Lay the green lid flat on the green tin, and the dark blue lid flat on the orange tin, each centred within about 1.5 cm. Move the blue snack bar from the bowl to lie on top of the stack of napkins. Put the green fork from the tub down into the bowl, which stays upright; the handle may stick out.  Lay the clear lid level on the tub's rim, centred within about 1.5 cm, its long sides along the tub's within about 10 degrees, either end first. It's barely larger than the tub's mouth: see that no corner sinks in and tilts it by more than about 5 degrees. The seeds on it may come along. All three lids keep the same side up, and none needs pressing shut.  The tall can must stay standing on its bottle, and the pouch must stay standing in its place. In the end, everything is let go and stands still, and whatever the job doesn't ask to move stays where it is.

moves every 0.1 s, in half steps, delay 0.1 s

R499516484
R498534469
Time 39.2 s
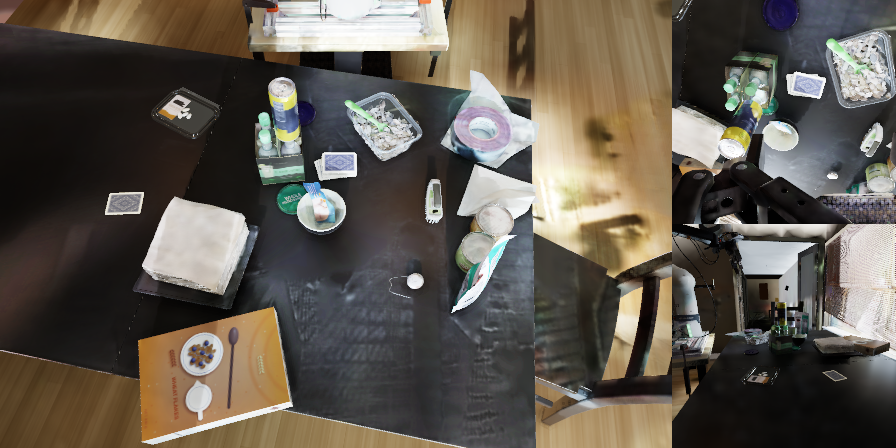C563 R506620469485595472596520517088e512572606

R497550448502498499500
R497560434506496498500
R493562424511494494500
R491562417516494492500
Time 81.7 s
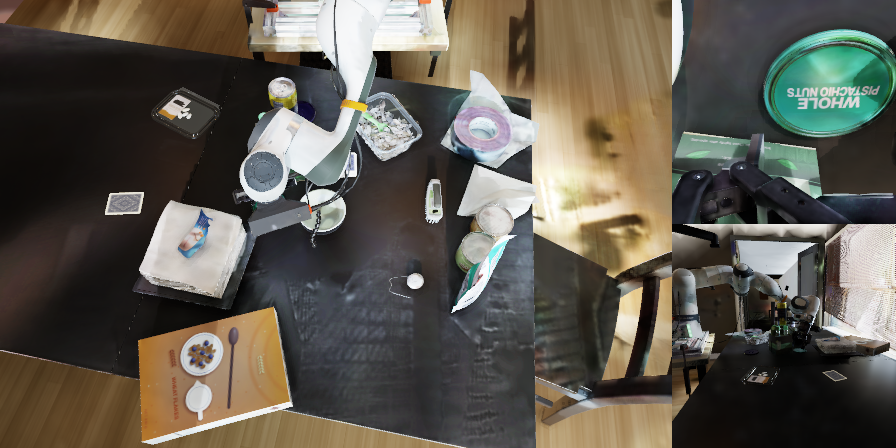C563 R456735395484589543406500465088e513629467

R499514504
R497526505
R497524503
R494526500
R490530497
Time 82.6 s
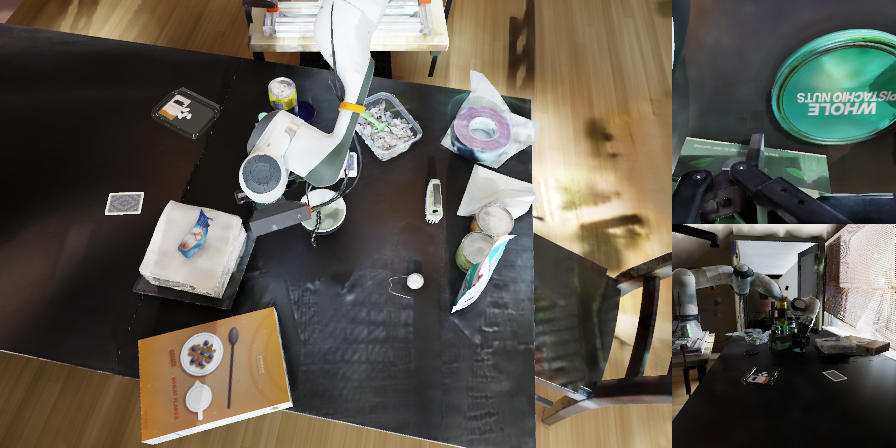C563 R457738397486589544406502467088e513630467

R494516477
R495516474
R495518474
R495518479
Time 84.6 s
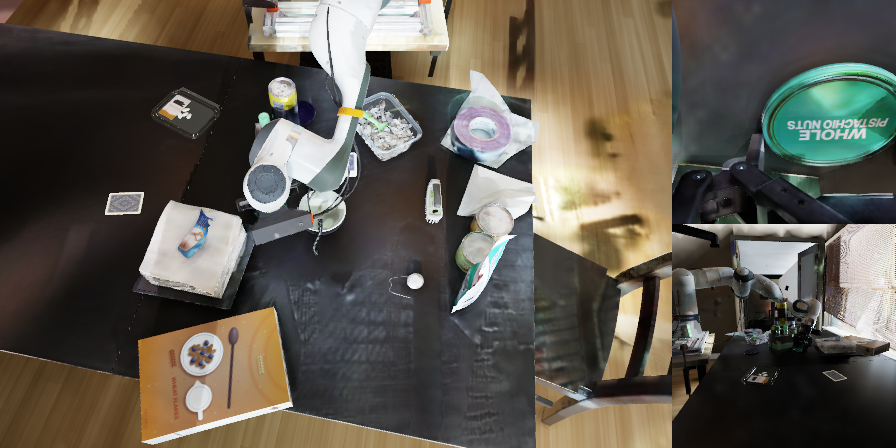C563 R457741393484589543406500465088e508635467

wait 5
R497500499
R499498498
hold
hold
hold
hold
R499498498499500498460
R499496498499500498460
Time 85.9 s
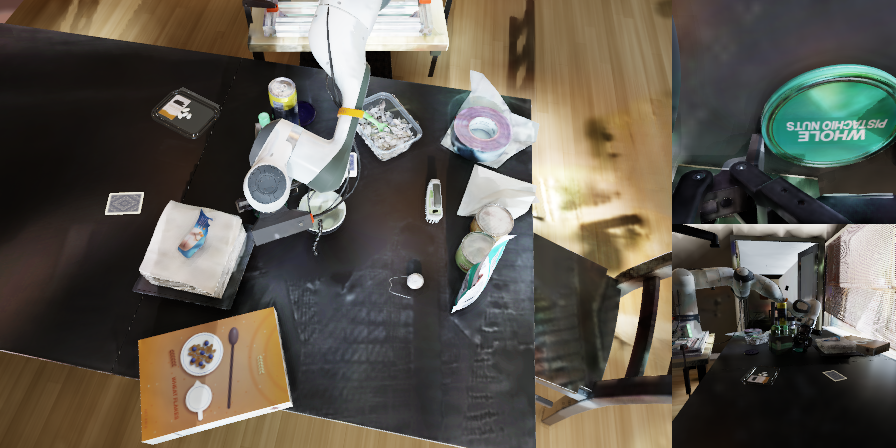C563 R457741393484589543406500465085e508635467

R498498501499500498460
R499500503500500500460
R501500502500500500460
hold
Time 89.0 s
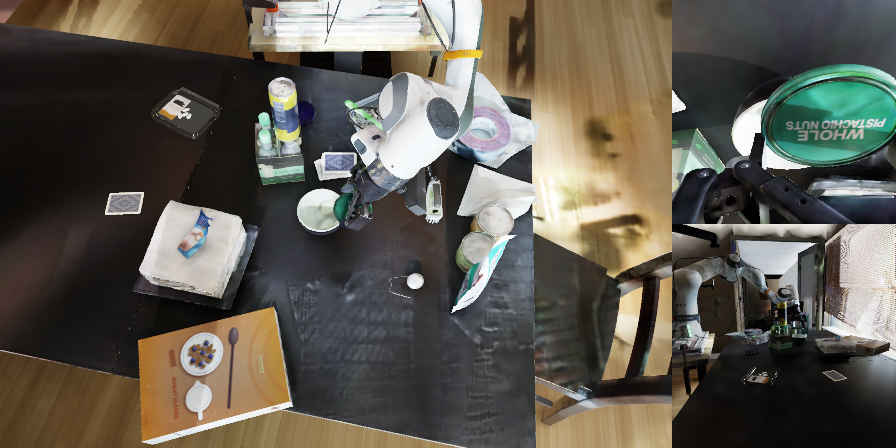C563 R506714369454589497501497400085e547607480

R572482512506442500490
R572482512506442500490
R572482512506442500490
R573482511506440500490
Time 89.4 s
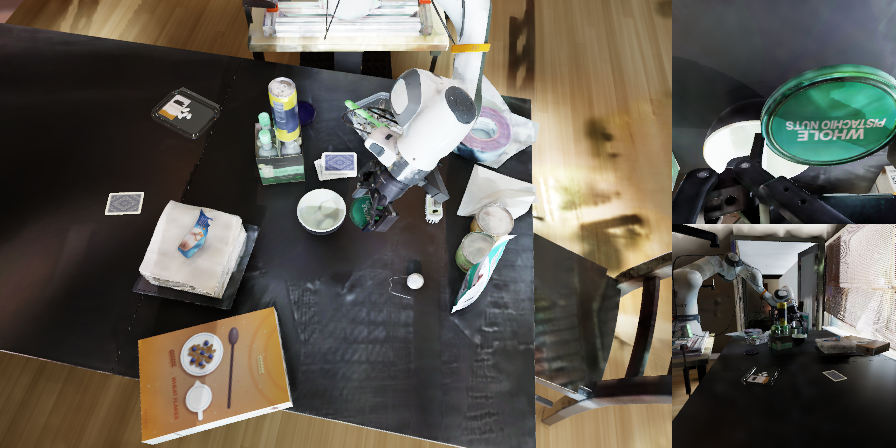C563 R515715366456588485528498404085e550604482

R573480511506440500490
R573480511506440500490
R575480510506440500490
R577480510506440500490
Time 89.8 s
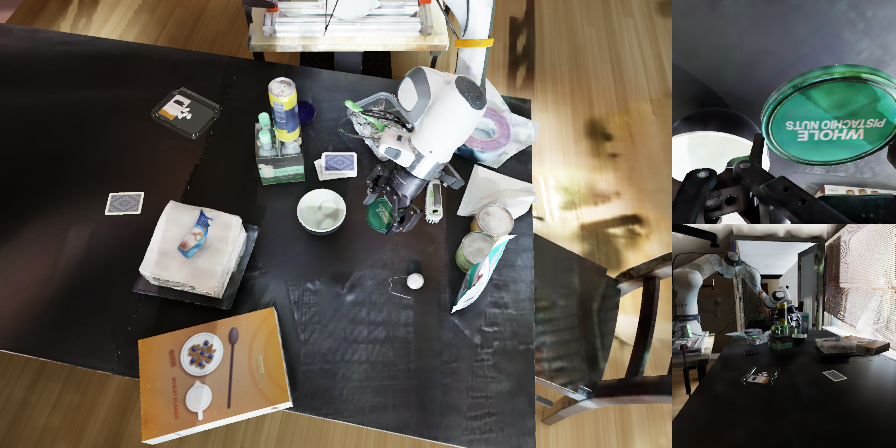C563 R525715363461588473554498416085e551602484

R579480509506440500490
R581480508506440500490
R580480507506440500490
R582478504506440500490
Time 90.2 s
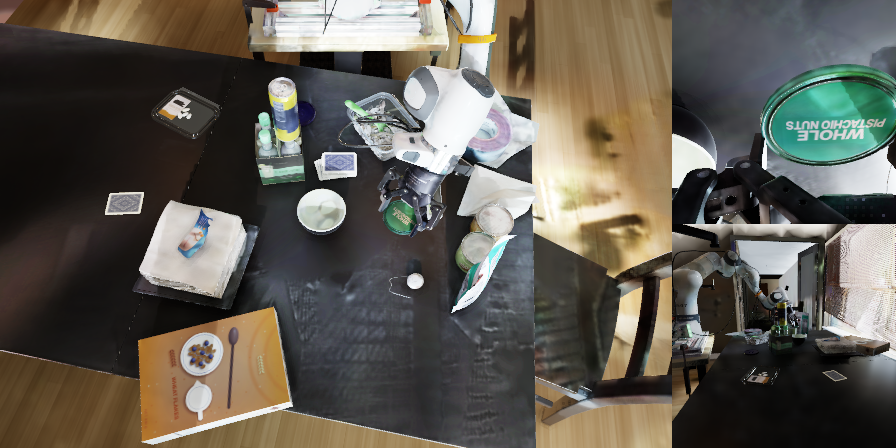C563 R536716360470588464575499434085e550600484

R585478503506440500490
R591474501506440500490
R596472497504440501490
R599470494504440501490
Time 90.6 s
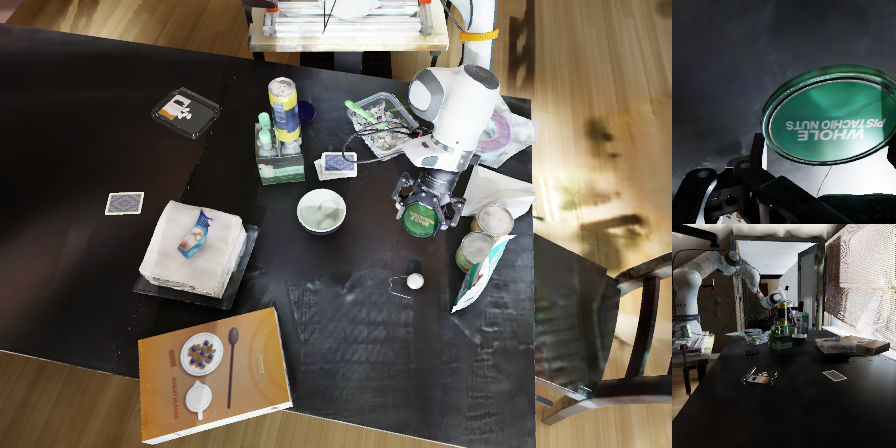C563 R548716358481589458590499457085e547599483

R602468491503442503490
R604470488503446503490
R602472489501450504490
R576476493501462504490
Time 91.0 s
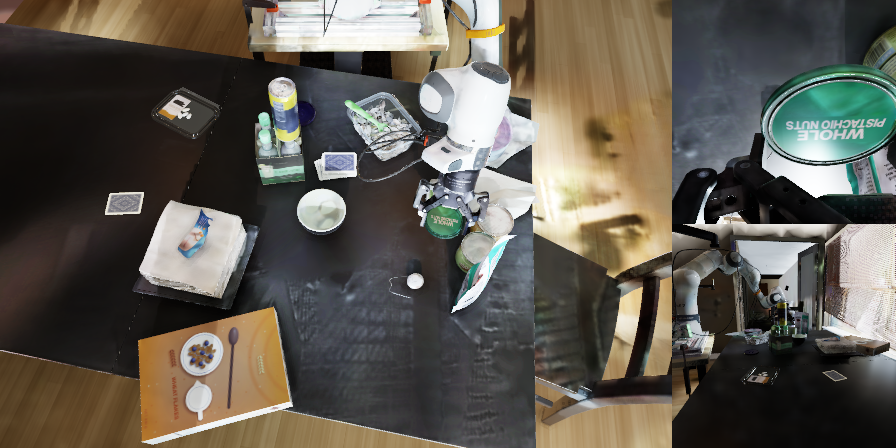C563 R562714356493589455598499481085e544599481

R565484493501466504490
R559492493501470504490
R556498492501472504490
R551502493499474504490
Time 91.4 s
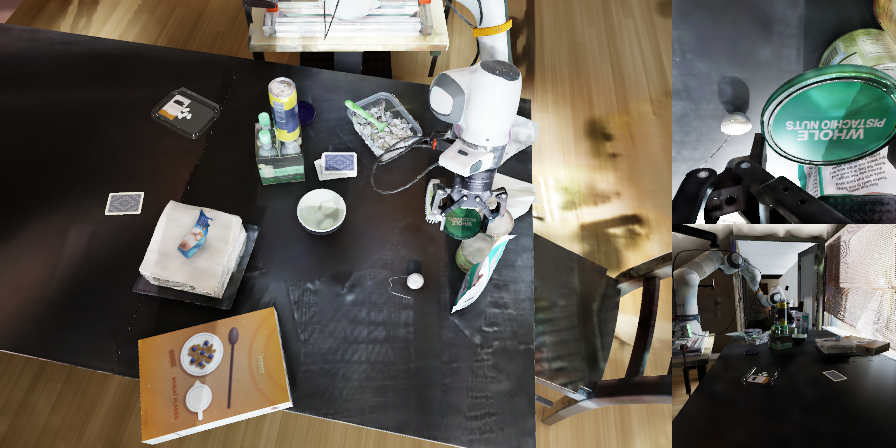C563 R571713355499589455600498494085e543600480

R542508494500478506490
R535510497500480506490
R528512497499482504490
R527510497499484504490
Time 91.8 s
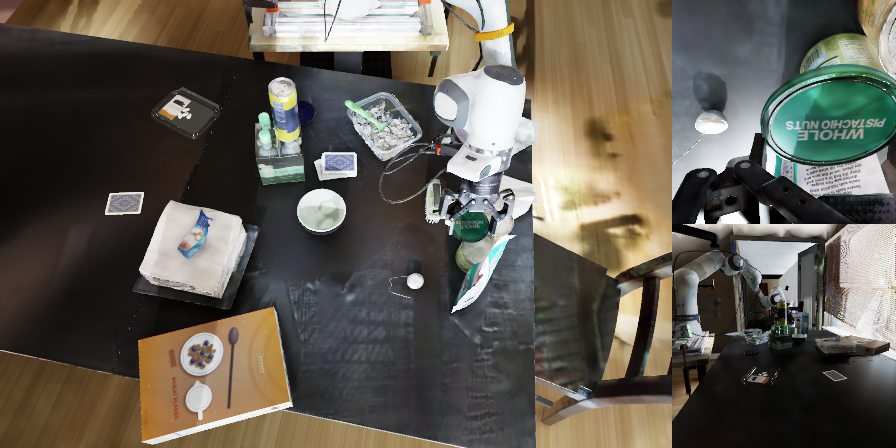C563 R575715354502589455600498501085e542603479

R524510496499484504490
R526508495499484504490
R527506497499484504490
R523500499499486504490
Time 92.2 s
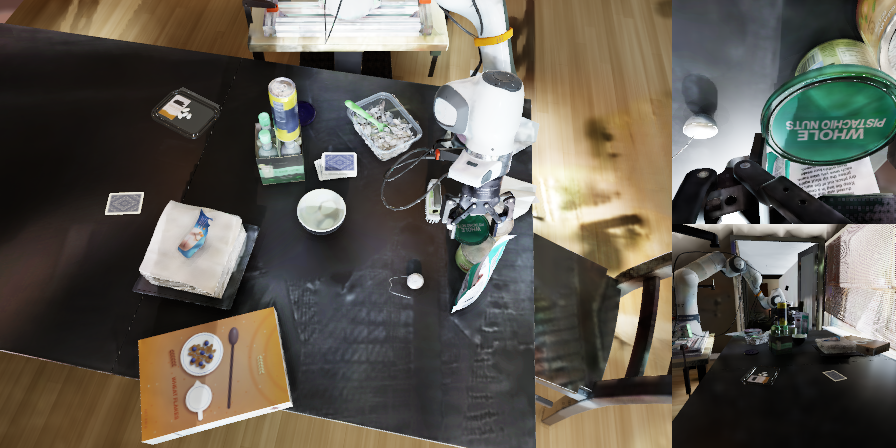C563 R576718353504589455600498504085e542605478

R519496500499488504490
R517492501499490504490
R515492501499492504490
R516492503499492504490
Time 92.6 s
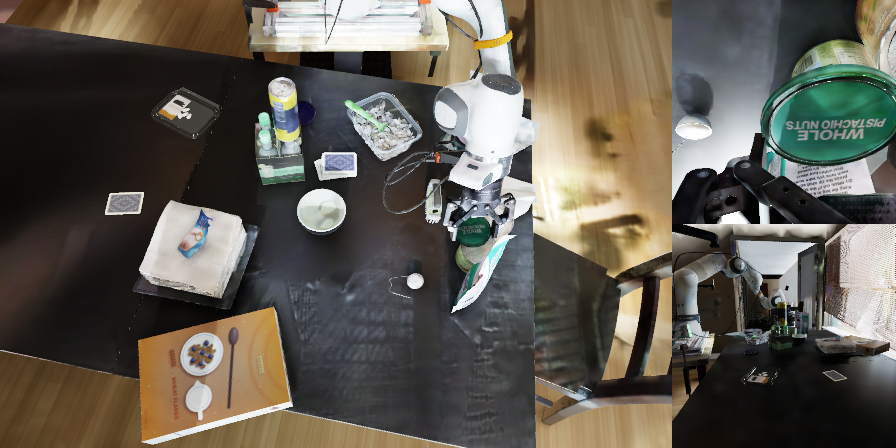C563 R577718353504589455600499506085e541606477

R512494504499494503490
R508496504
R501496504
R499496503
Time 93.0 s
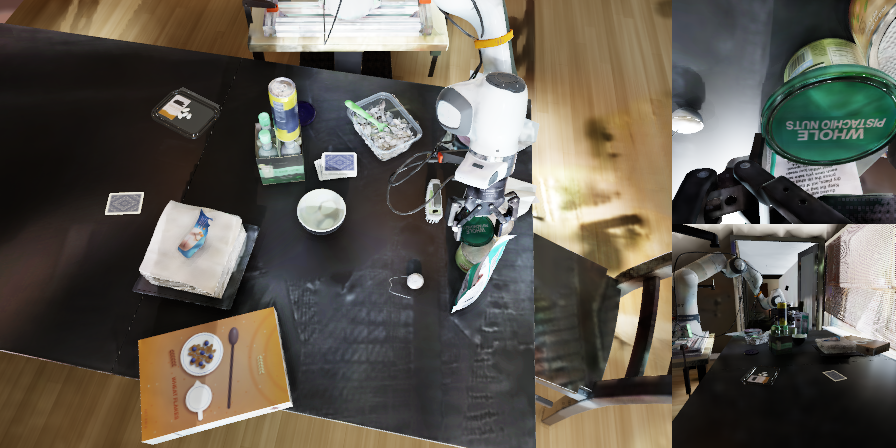C563 R578718353504589455600500509085e541606477

R499496503
R499496503
R499496503
R499496503
R499496503
R499496503
R499498503
R499498503
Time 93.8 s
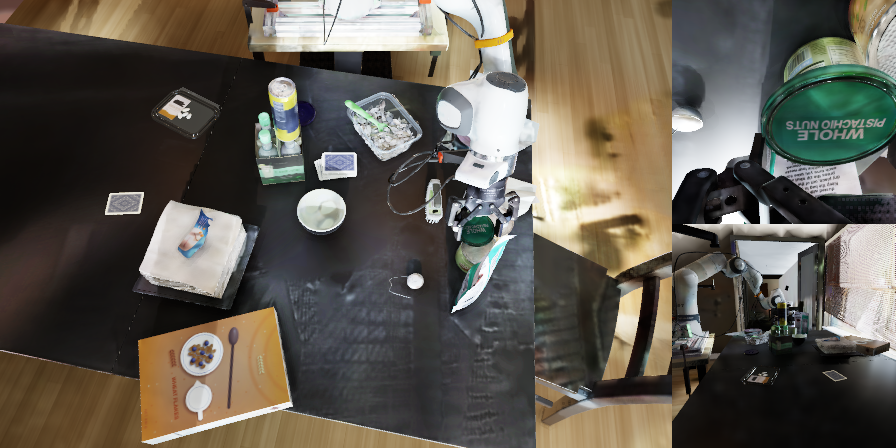C563 R578718353504589455600500509085e541606477

R499500504
R497500505
R497502505
R504506494
R511512482
R516516471
R521520461
R519522462
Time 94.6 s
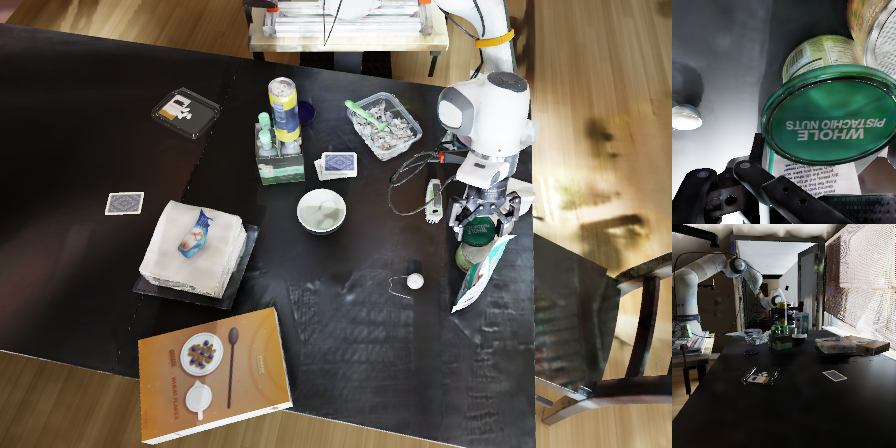C563 R579717352504589455600500509085e542607477

R519528462
R515532463
R514530468
R513530470
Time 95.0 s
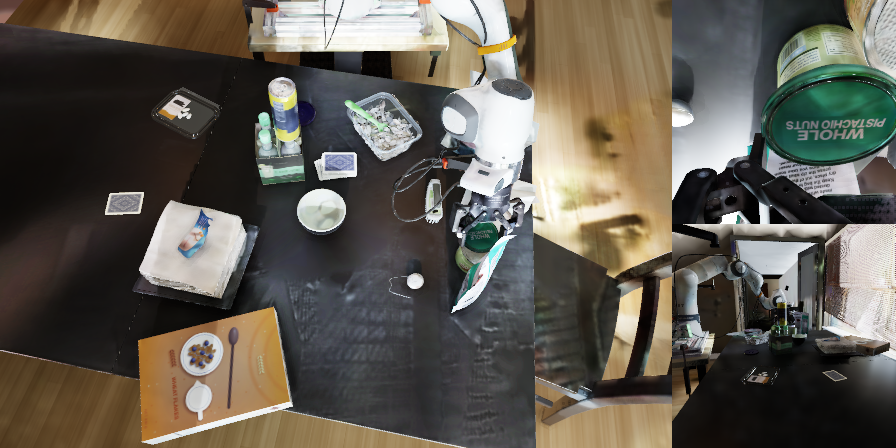C563 R581719349504589455600500509085e542612476

R514530472
R513532475
R513532477
R512528479
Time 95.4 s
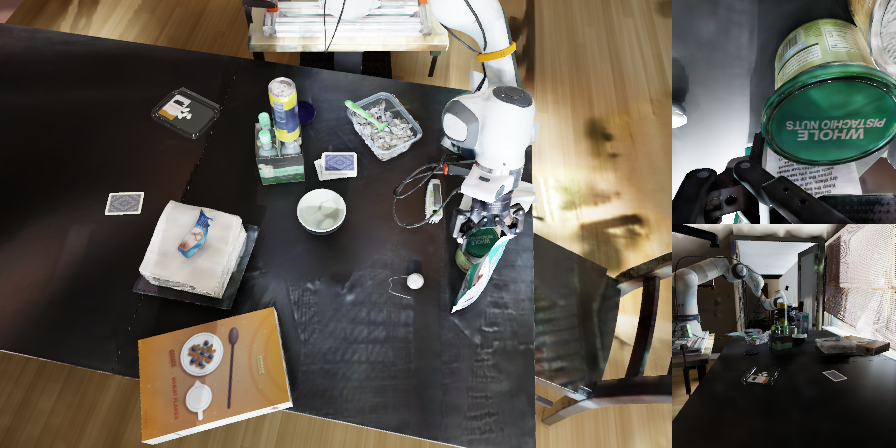C563 R581722347504589455600500509085e542615475

R511522482
R509518484
R508514487
R509514489
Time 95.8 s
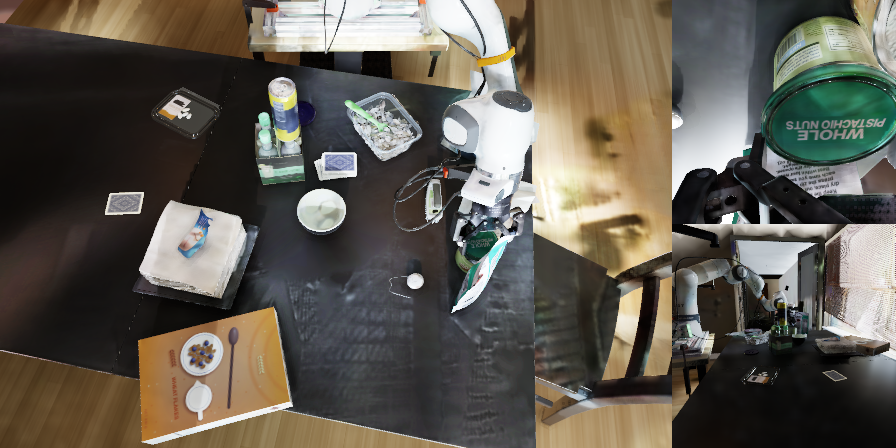C563 R581723347504589455600500509085e542618474

R509510489
R509502489
R507496489
R504492492
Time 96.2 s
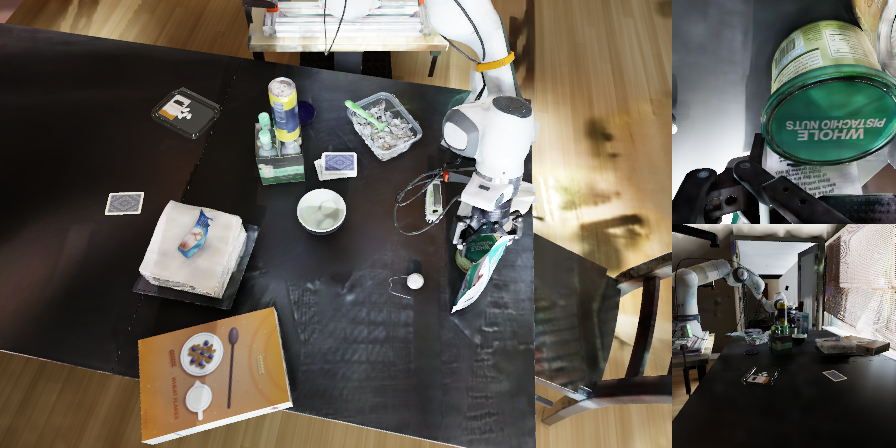C563 R582725346504589455600500509085e542621474

R503494497
R501496502
hold
hold
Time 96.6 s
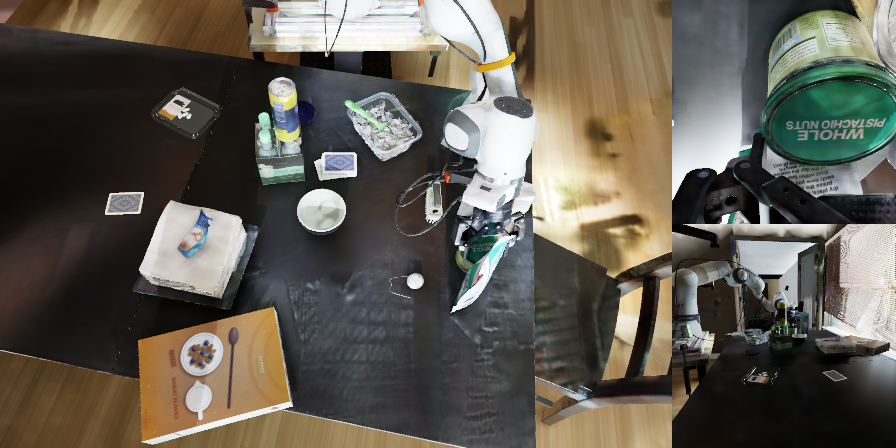C563 R582724345504589455600500509085e542622474

hold
hold
hold
hold
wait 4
